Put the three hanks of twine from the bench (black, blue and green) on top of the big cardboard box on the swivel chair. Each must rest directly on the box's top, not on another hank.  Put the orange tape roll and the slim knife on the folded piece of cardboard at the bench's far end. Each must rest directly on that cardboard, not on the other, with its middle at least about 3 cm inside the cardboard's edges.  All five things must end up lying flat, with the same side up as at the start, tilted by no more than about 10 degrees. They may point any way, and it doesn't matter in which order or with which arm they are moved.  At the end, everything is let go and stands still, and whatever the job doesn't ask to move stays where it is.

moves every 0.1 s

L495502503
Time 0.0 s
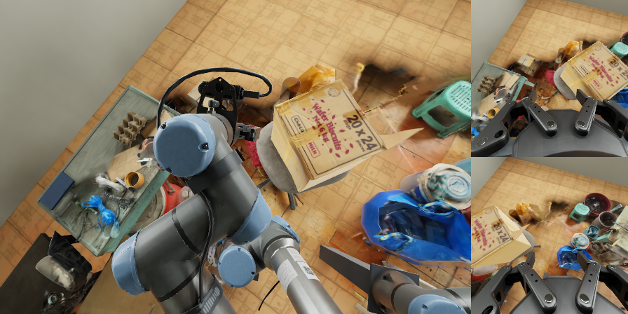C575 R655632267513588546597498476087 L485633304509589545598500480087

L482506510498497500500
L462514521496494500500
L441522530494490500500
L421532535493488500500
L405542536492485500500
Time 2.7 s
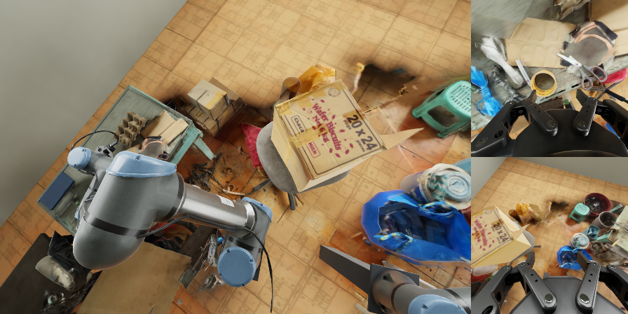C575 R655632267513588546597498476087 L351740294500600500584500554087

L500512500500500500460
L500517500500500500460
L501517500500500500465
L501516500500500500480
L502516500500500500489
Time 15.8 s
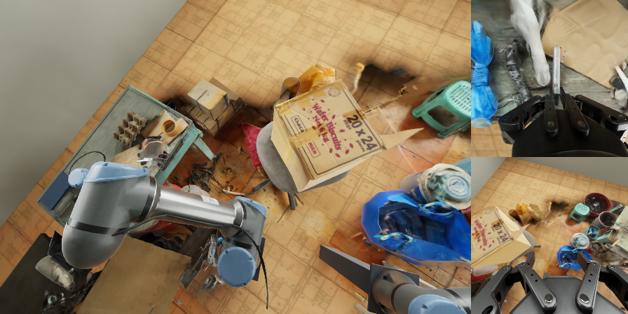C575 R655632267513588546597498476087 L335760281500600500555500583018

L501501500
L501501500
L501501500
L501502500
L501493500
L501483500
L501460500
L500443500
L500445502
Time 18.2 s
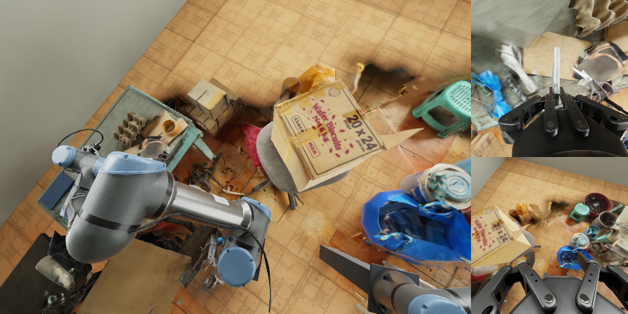C575 R655632267513588546597498476087 L337739299500600500582500557018

L512506563500539499490
L516507566500541500490
L520507568500542500490
L524508569500543500490
L526508568499543500490
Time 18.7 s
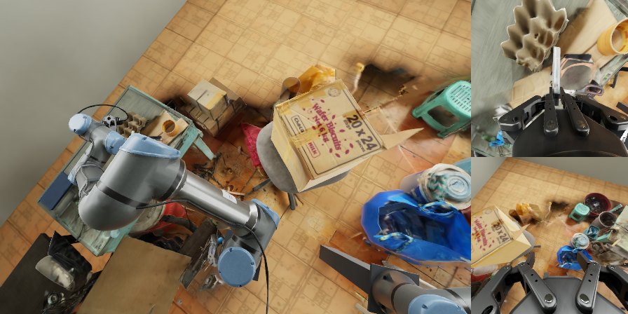C575 R655632267513588546597498476087 L345741329500600500600500495018

L528508565499541500490
L529508560500538500490
L530507554500534499490
L528507548500530499490
L525506539500525500490
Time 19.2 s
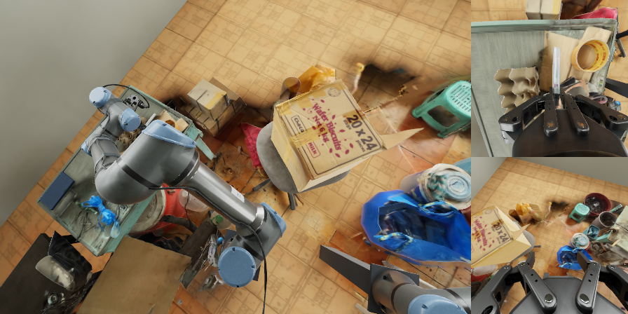C575 R655632267513588546597498476087 L358744354500600500582500443018

L519506529500519500490
L512505517500512500490
L505503508499505500490
L502503501
L501502500
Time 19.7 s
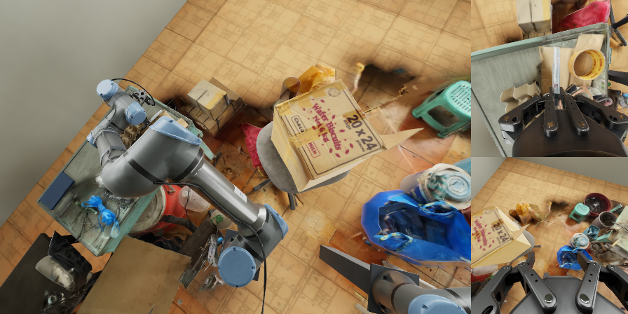C575 R655632267513588546597498476087 L362744360499600500574500432018

L501503500
L501503500
L501503500
L501502500
hold
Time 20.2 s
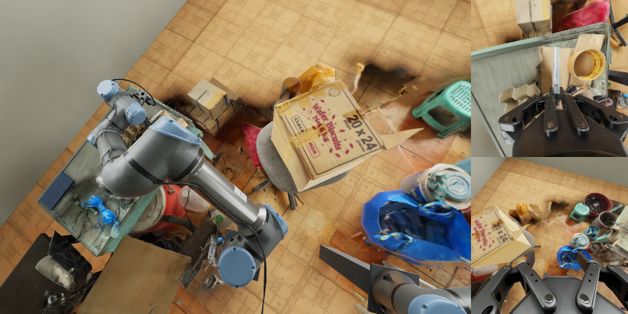C575 R655632267513588546597498476087 L362745360500600500574500432018

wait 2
L500506500
L500512500
L501517500
L501517500
L501513500
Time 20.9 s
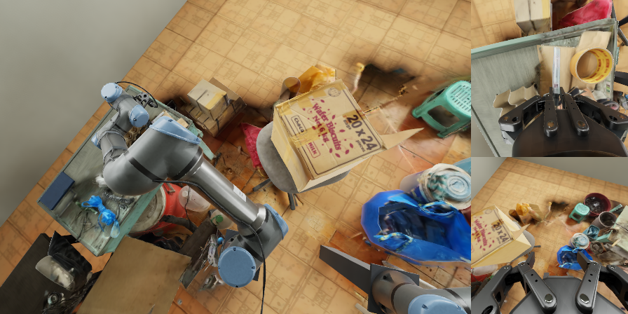C575 R655632267513588546597498476087 L362750360500600500574500432018

L500512500
L500514500
L501517500
L501517501
L501512500500501499490
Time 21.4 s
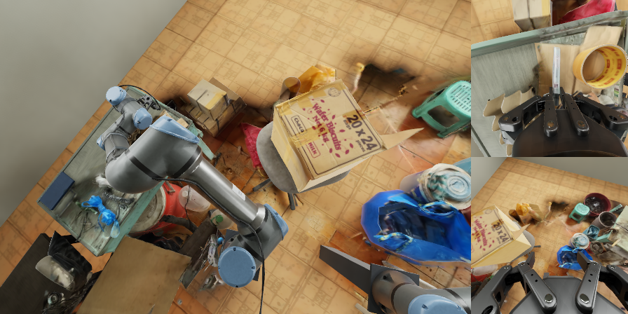C575 R655632267513588546597498476087 L363757361500600499574500432018

L500509500
L499506500
L499507500
L499505500
L499502500501500501514
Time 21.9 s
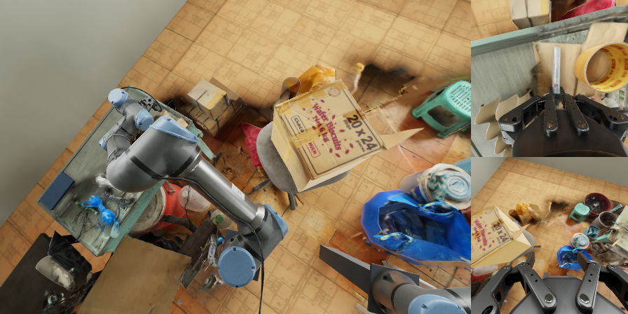C575 R655632267513588546597498476087 L363760361500600500573499432018

L499501500501500501514
L500501499500500500514
L499498500500500500508
hold
hold
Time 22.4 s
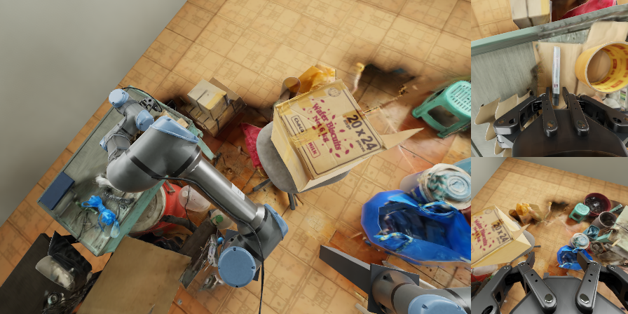C575 R655632267513588546597498476087 L363760361500600500573500432032

hold
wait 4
L500491500
L500482500
L500460500500500500520
L500445500500500500520
